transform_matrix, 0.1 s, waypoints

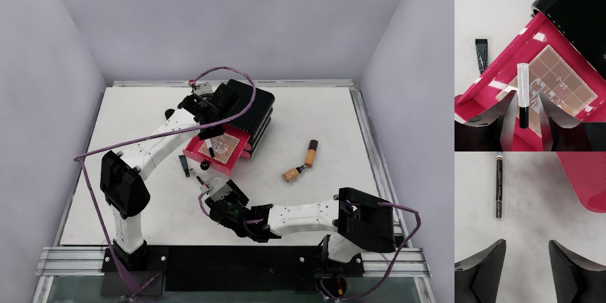R 186 22 96, 79 39 -47, 56 -77 30, 46. L 362 77 202, 58 17 -80, 31 -95 2, 26. Camera -163 1 959, 51 2 -86, 1 -100 -2
right matrix: 0.248 0.559 0.792 0.186 0.506 -0.772 0.386 0.022 0.826 0.305 -0.473 0.096; gripper: 0.046
left matrix: 0.757 0.308 0.576 0.362 0.260 -0.951 0.167 0.077 0.599 0.023 -0.800 0.202; gripper: 0.026

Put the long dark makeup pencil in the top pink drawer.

right matrix: 0.246 0.558 0.793 0.187 0.503 -0.773 0.387 0.022 0.828 0.304 -0.471 0.097
left matrix: 0.774 0.316 0.548 0.371 0.251 -0.949 0.192 0.117 0.581 -0.011 -0.814 0.222; gripper: 0.036
